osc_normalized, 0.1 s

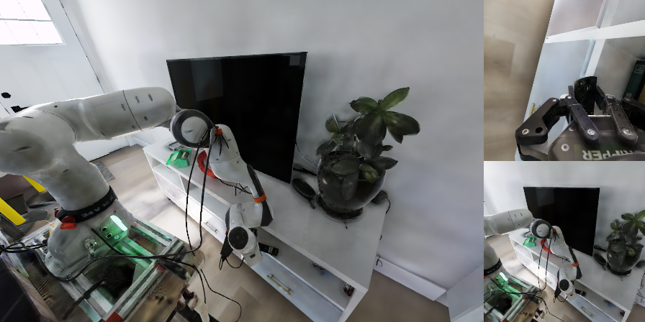R 342 -343 -197, 47 10 -88, 87 10 48, 37. Camera -97 -588 633, 72 44 -54, 48 -88 -8

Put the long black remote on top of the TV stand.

[-0.079, -0.080, 0.055, 0.000, 0.000, 0.000, 1.00]
